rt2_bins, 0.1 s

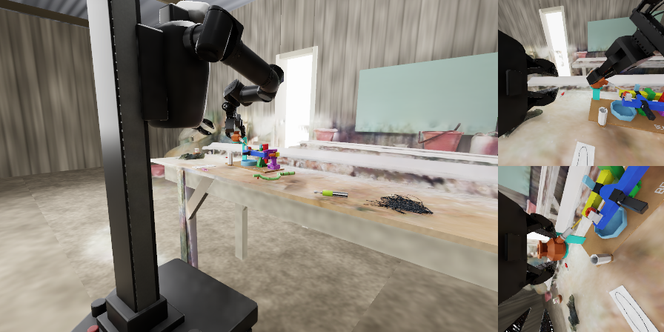R 531 158 155, 59 37 -72, -55 83 -2, 58. L 450 284 194, 89 -5 -45, -45 3 -89, 28. Camera -577 -840 258, 76 62 -18, 63 -77 0

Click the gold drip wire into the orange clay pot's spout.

0 128 129 129 129 128 128 133 128 128 128 128 128 128 176
